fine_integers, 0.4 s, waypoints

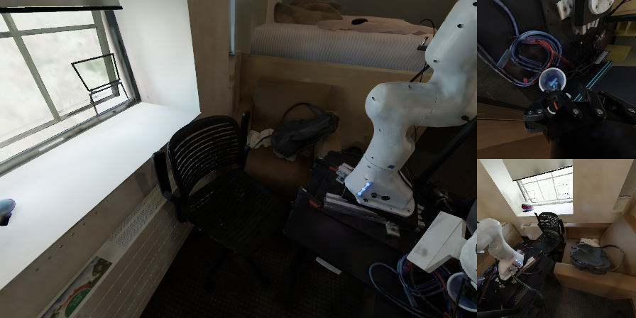R -261 213 133, -43 -54 -72, -20 -72 66, 48. Camera 117 689 620, 43 -63 -64, -82 -58 2
-26052,21269,13323,23845,-4544,-4509,4847

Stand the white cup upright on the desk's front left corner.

-28541,18743,8961,23992,-4685,-4149,3527
